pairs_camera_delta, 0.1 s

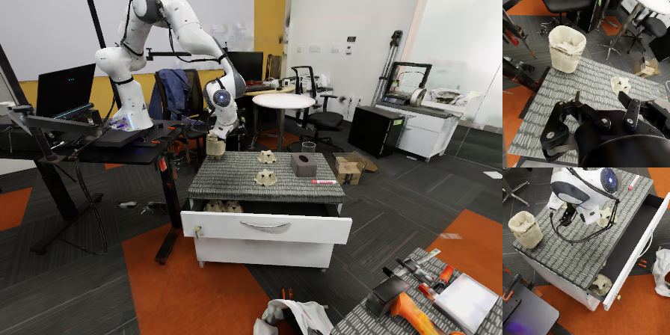R -93 -147 1151, 5 33 94, 96 -27 5, 88. Camera 598, 0 -88 -47

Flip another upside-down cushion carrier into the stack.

position x=+25 y=+19 z=-8 rotation rx=-11.8 ry=-3.6 rz=-7.0
